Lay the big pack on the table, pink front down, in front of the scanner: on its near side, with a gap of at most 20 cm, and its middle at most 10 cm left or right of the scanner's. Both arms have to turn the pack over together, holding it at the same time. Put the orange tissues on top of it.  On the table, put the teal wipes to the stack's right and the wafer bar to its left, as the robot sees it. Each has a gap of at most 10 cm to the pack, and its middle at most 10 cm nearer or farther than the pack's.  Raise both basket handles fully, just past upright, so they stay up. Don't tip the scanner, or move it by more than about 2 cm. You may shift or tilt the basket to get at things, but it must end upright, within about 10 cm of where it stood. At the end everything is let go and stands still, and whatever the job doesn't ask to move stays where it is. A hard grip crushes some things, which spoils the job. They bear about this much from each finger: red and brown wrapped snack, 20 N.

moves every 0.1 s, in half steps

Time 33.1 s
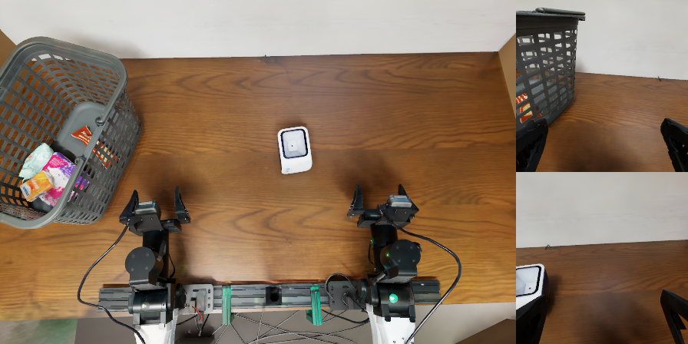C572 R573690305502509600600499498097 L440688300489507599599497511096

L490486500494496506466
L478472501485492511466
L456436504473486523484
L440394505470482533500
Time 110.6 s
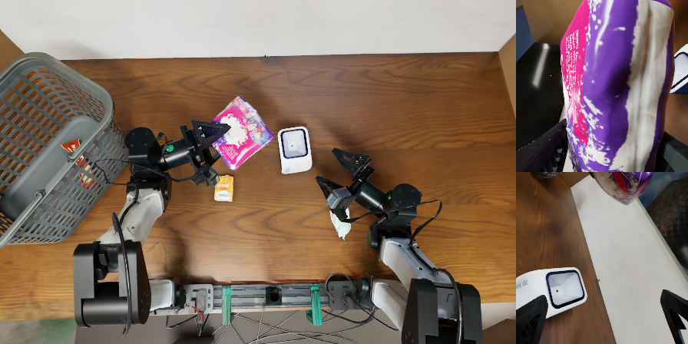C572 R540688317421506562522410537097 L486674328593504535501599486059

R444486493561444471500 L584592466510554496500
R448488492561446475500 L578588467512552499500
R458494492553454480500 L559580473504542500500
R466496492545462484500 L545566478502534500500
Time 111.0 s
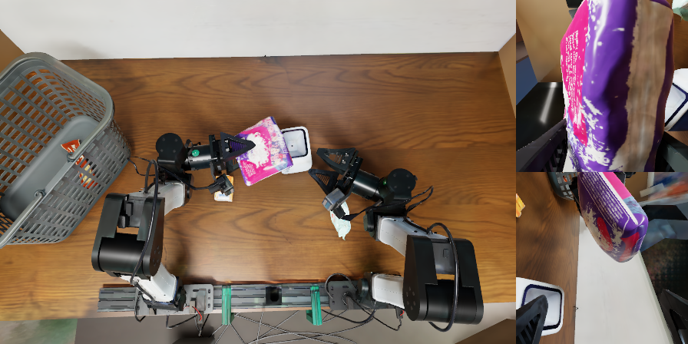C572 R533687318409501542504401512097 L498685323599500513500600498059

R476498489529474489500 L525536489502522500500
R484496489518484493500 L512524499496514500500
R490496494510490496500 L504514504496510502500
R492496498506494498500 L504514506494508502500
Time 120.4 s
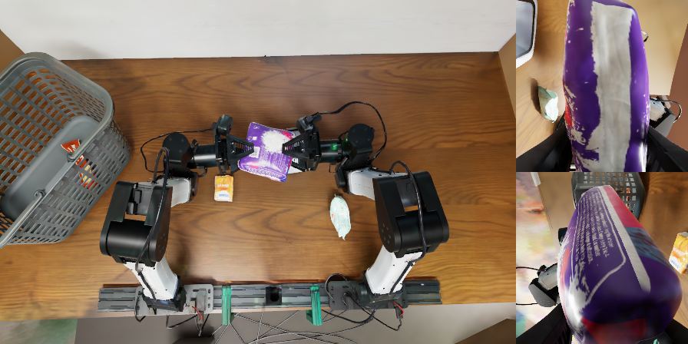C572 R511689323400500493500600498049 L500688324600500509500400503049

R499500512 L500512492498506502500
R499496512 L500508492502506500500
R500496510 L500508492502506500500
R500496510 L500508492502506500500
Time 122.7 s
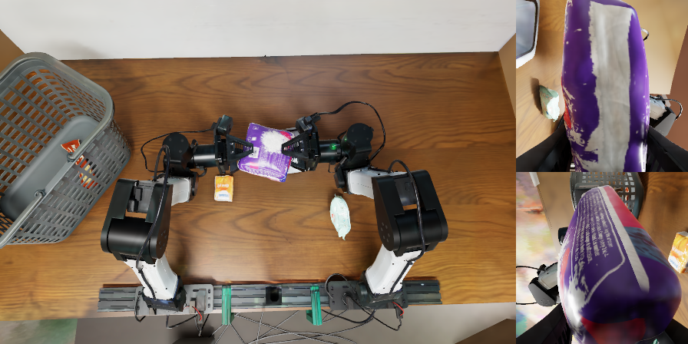C572 R511690323400500493500600498049 L500689324600500508500400502049

R498494506500504500532 L502504494
R498496506500504500532 L502504494
R500494496506498500517 L502504502494498500500
R501498476508488500500 L493502526490482500500
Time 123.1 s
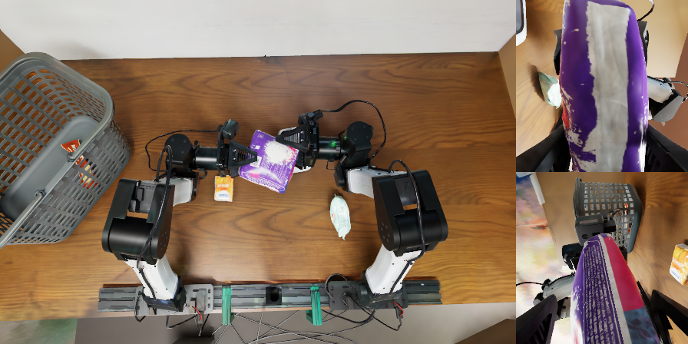C572 R511689328400500502500600494080 L501689318600500496500400498051

R501500470508484500500 L492502534488478499500
R501500470506484500500 L492502534490478500500
R521504469504486500500 L493498530494480500500
R543504470502490500500 L495496526496484500500
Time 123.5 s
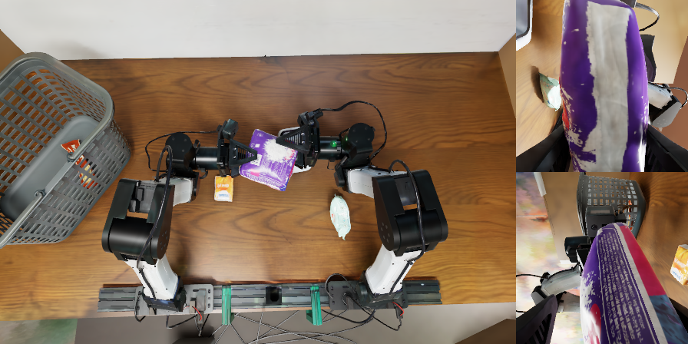C572 R511687327400499499499600501081 L501690320600501499501400502051

R582512466494498498500 L495496520498486500500
R610514463486504495500 L495496518500488498500
R622508457476518497500 L496496510502492498500
R620494451474528501500 L498500502
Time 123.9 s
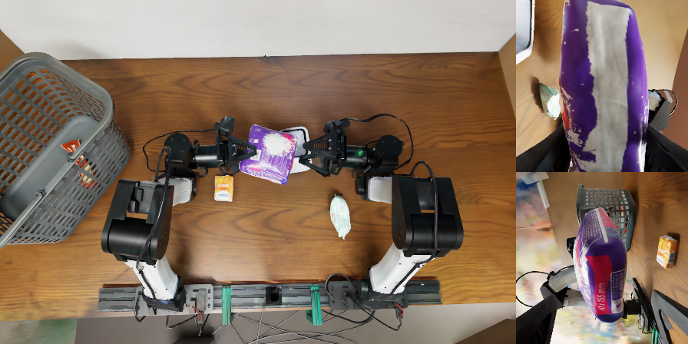C572 R529690324400500509499600492081 L501689323600500506500400500051

R612488453476544505500 L507510486492498502500
R606492459478558507500 L513514473490498504500
R594496466492574502500 L526518453490496508500
R589496476508586492500 L537512440500496510500
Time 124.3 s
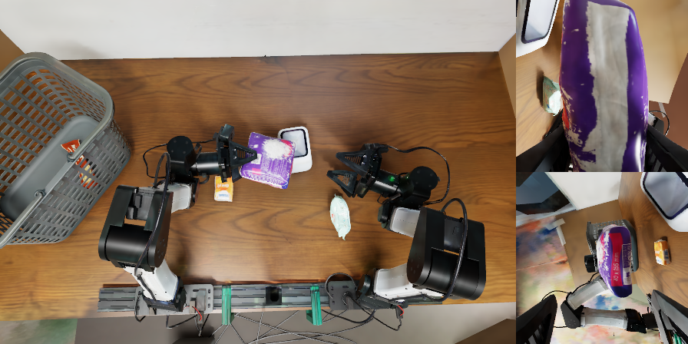C572 R547690316409501541492598480081 L502693319599504510503401515051

R577494483537588468500 L545518426507498516500
R572498493552586448500 L546526422511498521500
R564502495561578429500 L545528426519500525500
R564506497562572417500 L545528430523502527500
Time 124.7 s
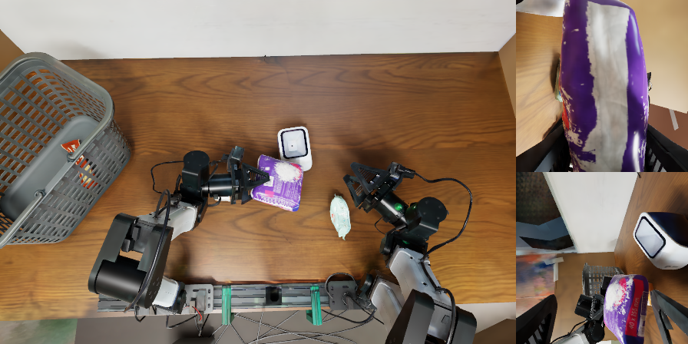C572 R556689313433506574509600500081 L509700306598518511515403521051

R560508497558564407500 L543532434525504527500
R558510495553560400500 L539538438525506529500
R554510492547554394500 L535546442523508529500
R552512490543550390500 L533550443523510531500
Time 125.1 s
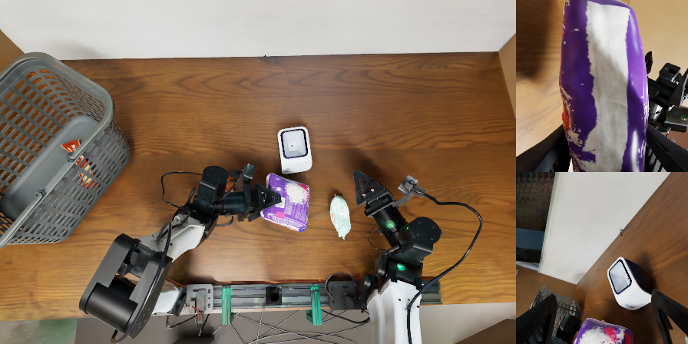C572 R562688311460510591555582515081 L514708296593535510533407515051

R553512488537546388500 L528554453521512525500
R553518484529546385500 L522554463517512519500
R553516482523542387500 L515550479514508511500
R553512482517542389500 L511550484508508506500
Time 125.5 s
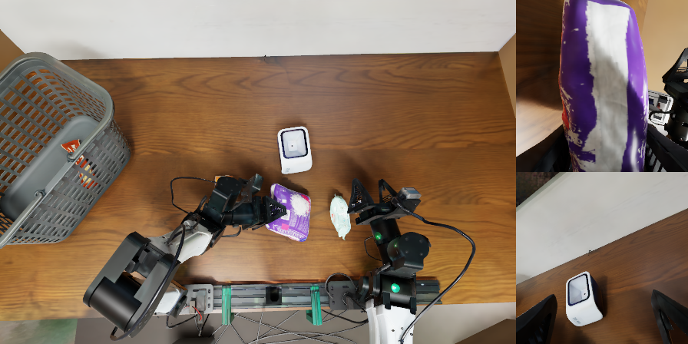C572 R566689308480510597588546513081 L517715292590543510543410508051

R549512486510536404500 L507546486504506502500
R545512488506532420500 L507540486502508498500
R538512494502524448500 L507526482500508498500
R526510499501516468500 L507514480498510498500
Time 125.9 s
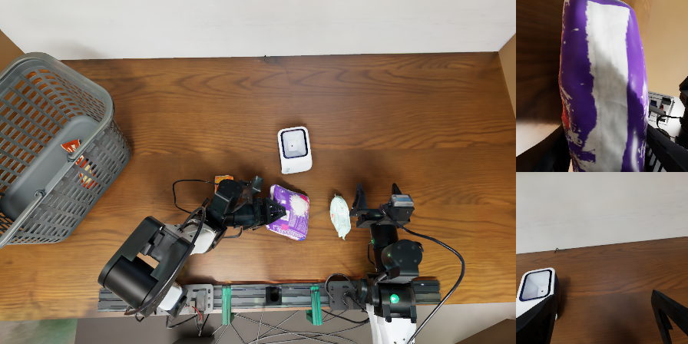C572 R571689305498509600600506502081 L517721292589544512544410507051

R516512501499508484500 L505508480498510498500
R508514500498504490500 L505508480498508498500
R502514500 L507508480498508498500
R502514500 L505508480498508498500
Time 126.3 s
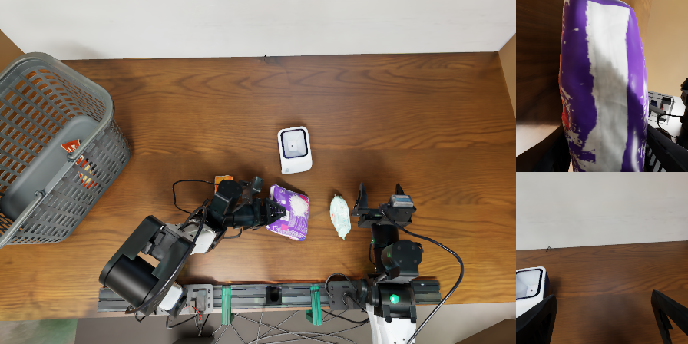C572 R573689305502509600600499498081 L517721292589544512543410506051

R500512502 L505506480496508498500
R500510502 L505504482496508500500
R498506500 L505504484496506500500
L502504490
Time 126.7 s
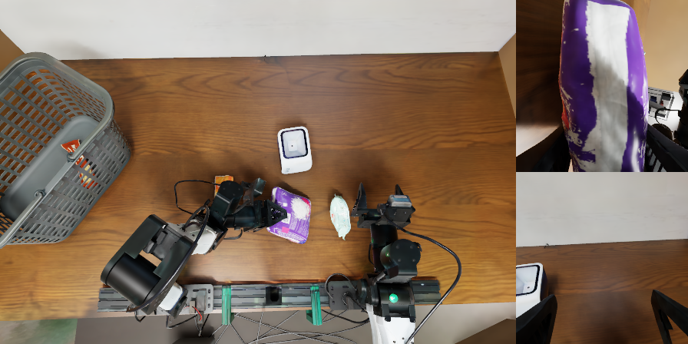C572 R573691305503510599600498498081 L518721291590543509543410505051

L500504494
L498504498
L498504498
hold
hold
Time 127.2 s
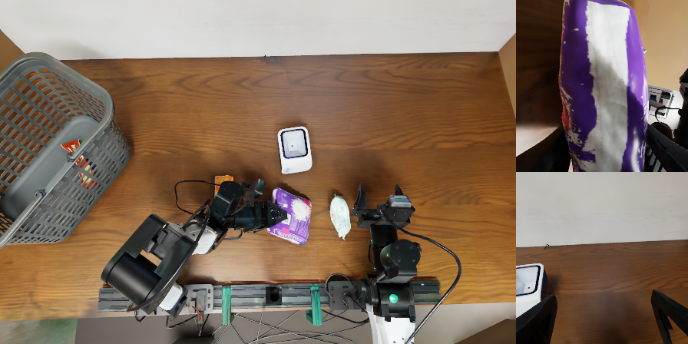C572 R573691305502510600600498498081 L518721290590543508543410505051

L498502500500500500529
L498502500500500500529
L500500504500498500516
L504490510
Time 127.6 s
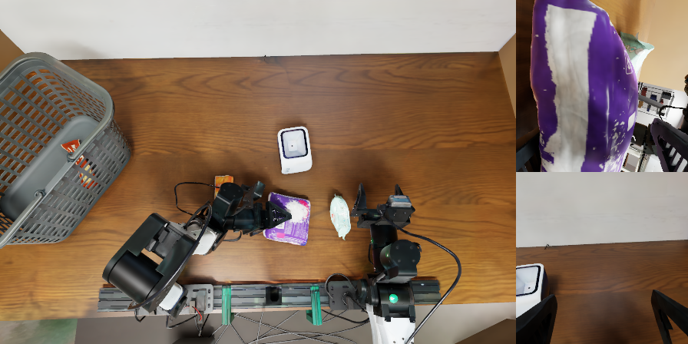C572 R573691305502510600600498498081 L517723289589544507544410507079

L504488510
L504488510
L482490507
L462490506
L436492501
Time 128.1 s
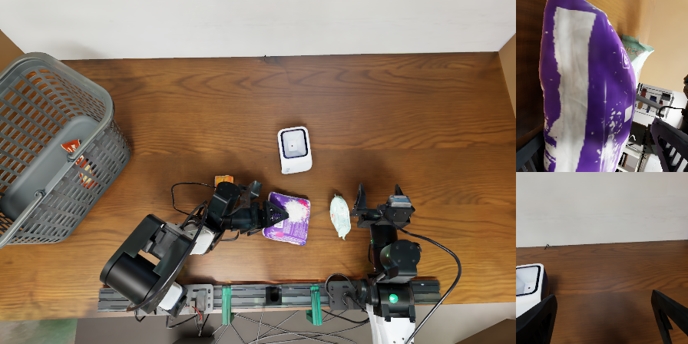C572 R573691305502510600600498498081 L515723289589545508544411508079

L424492495506502498500
L420486488508506494500
L423480486512510493500
L428464509514504511500
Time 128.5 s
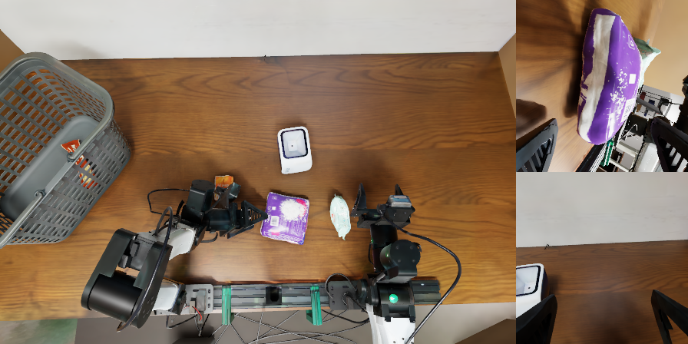C572 R573691305502510600600498498081 L499724287587549506547414518079

L432446535515500531500
L442424581528502553500
L439424613533504574500
L433442613528510587500
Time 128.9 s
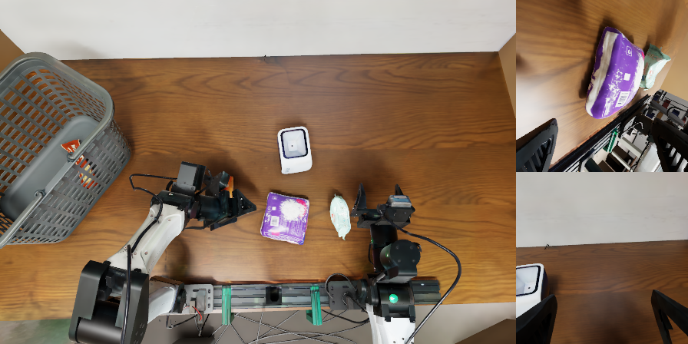C572 R573691305502510600600498498081 L491714293571570503568430520079

L427456607524514595500
L428474597518522599500
L426480591511526601500
L428496585510530595500
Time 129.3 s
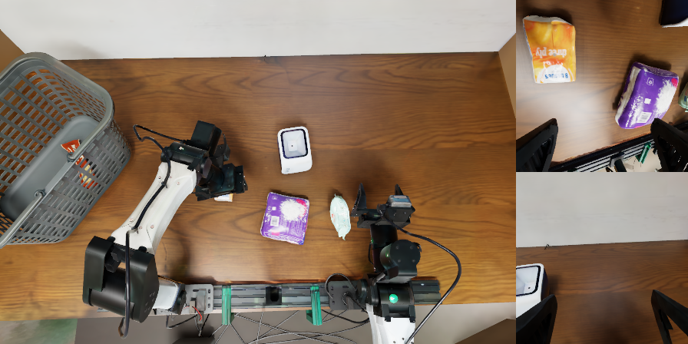C572 R573691305502510600600498498081 L482708306532595498594468509079

L430508581508532590500
L447532556507522562500
L462548536510512537500
L473534519507506520500
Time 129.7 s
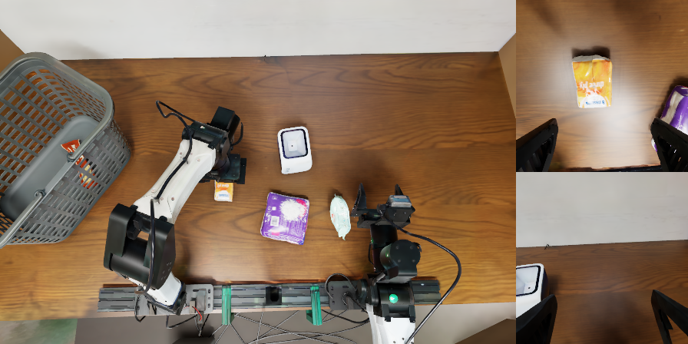C572 R573691305502510600600498498081 L477713314505600499600495498079

L480522501501504514500
L484514497500502510500
L488512497498502508500
L490510498500502506500
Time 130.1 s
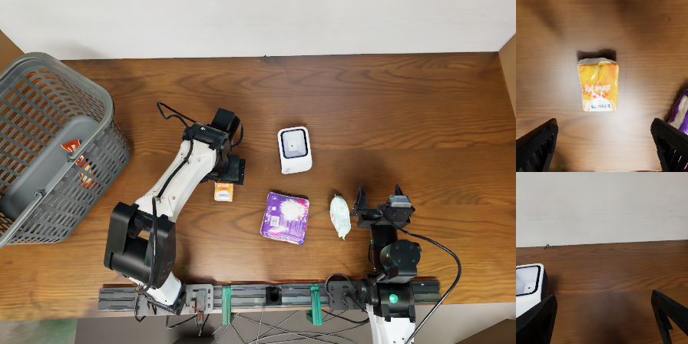C572 R573691305502510600600498498081 L476714314502600499600498498079

L492508500500502506500
L492508498
L496506500
L498504500
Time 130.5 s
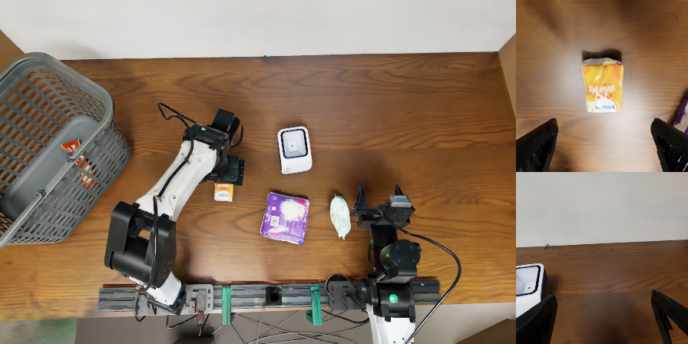C572 R573691305502510600600498498081 L475714314500600499600500497079

hold
hold
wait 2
L500512498500500500495
L500522498500500500495
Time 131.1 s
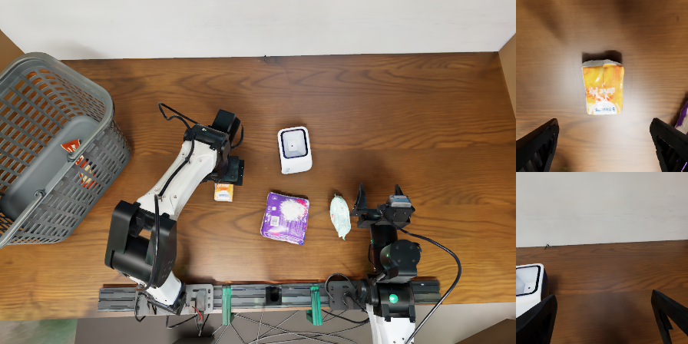C572 R573691305502510600600498498081 L475716314500600500600500497076

L498540496498500500490
L498554496498500500493
L496562494
L496566492
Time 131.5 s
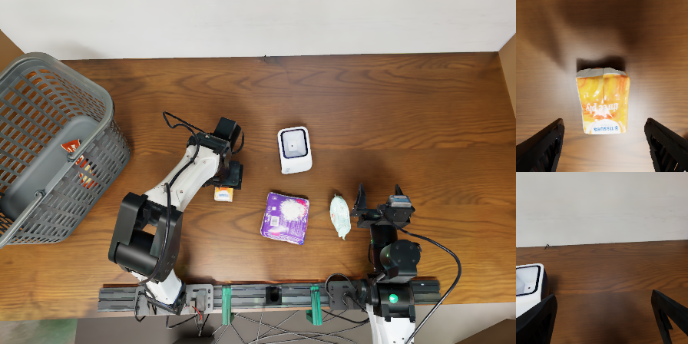C572 R573691305502510600600498498081 L475725314500600500600500497068

L496556494
L498546494
L498534496
L498528498
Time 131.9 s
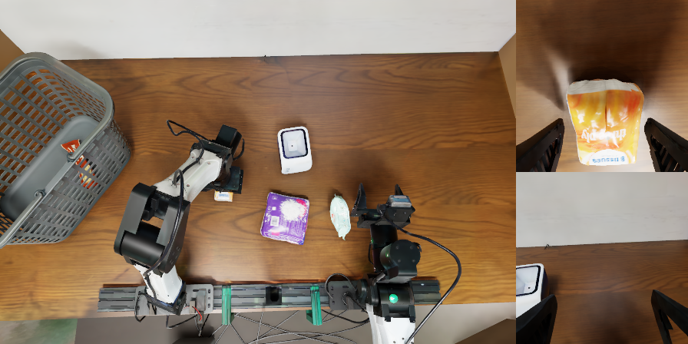C572 R573691305502510600600498498081 L475733314500600499600500497068

L498518498
L500508498
hold
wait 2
L500500500500500500495
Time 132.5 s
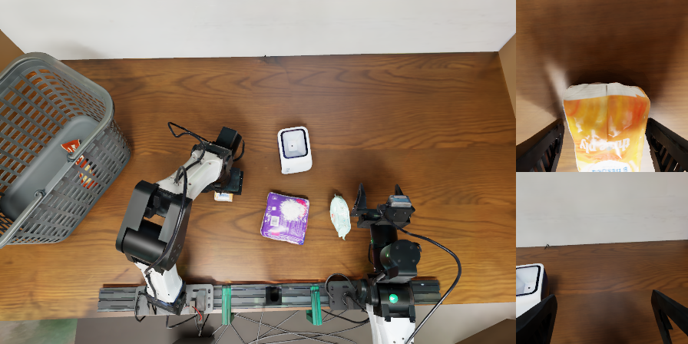C572 R573691305502510600600498498081 L474735313499600499600501497067

L500500500500500500495
L500500500500500500492
L500500500500500500492
L500500500500500500492
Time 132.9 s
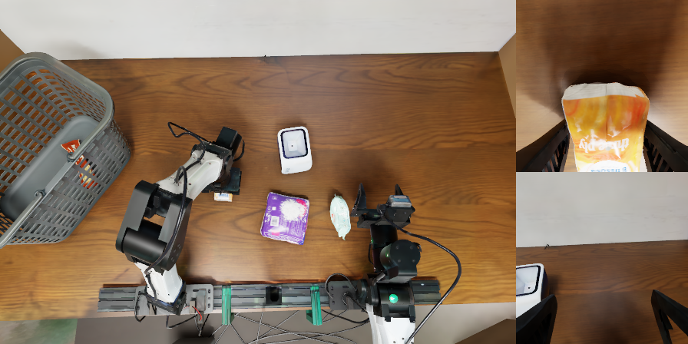C572 R573691305502510600600498498081 L474735313499600499600501497058

L500500500500500500492
L500500500500500500492
L500500500500500500492
L500500500500500500492
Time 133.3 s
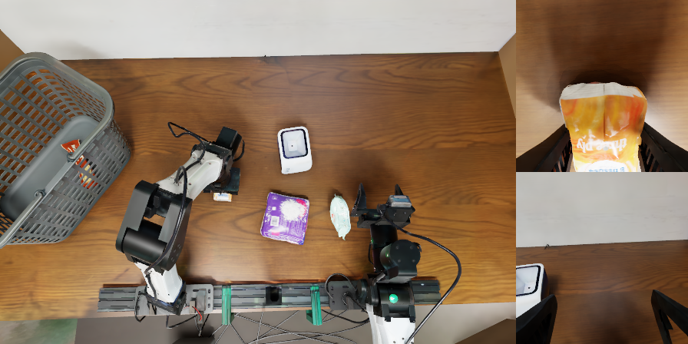C572 R573691305502510600600498498081 L474735313499600499600501497049

L500500500500500500492
L500500500500500500495
L500500500500500500495
L500500500500500500506
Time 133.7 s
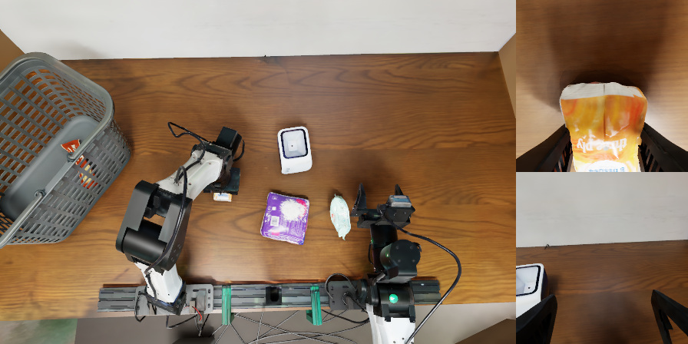C572 R573691305502510600600498498081 L474735313499600499600501497049

hold
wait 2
L504484498
L510468496
L520434495
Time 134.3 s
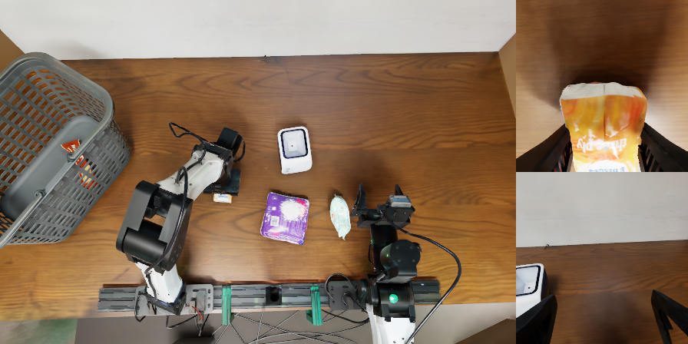C572 R573691305502510600600498498081 L474734311498600495600502495049

L530402497
L554372508514498495500
L572362509518496493500
L592388492516498493500
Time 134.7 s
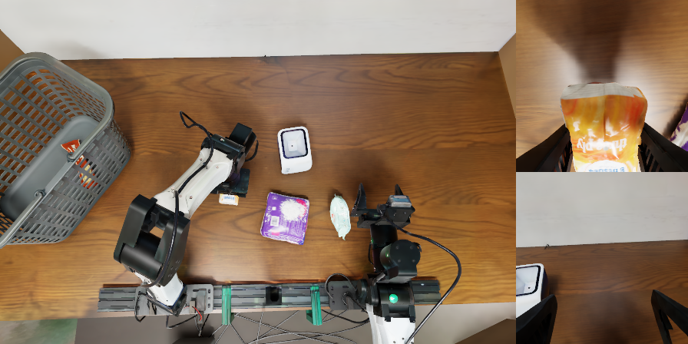C572 R573691305502510600600498498081 L482720308497600494600503491049

L605416477512498493500
L614442465510498494500
L618452461508498494500
L618462459506496494500
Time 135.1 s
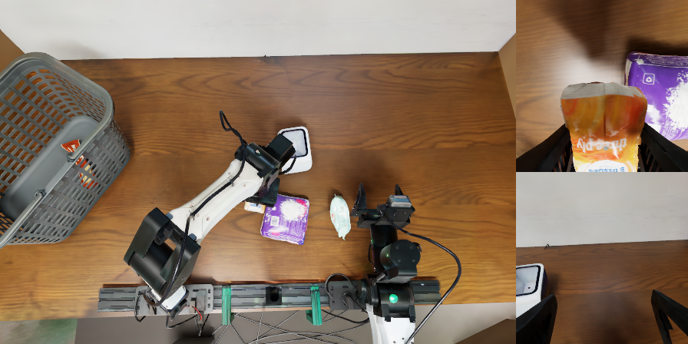C572 R573691305502510600600498498081 L501713300498600498599502484049

L616474459504496496500
L598496464502494496500
L583512472502494496500
L553520486502492496500
